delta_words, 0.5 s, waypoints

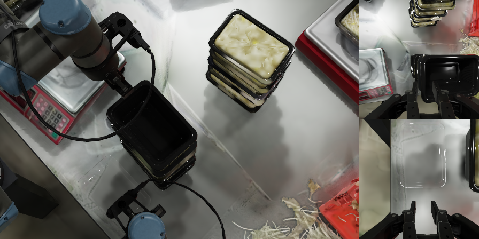R -100 1445 90, -11 99 13, 73 -1 68, 33. L -126 1109 359, 23 97 -10, 65 -23 -72, 33. Camera 1519, 0 97 25, 100 0 0

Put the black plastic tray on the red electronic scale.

R up 1 tipaway 0 close 1 L right 8 down 49 near 8 tipaway 0
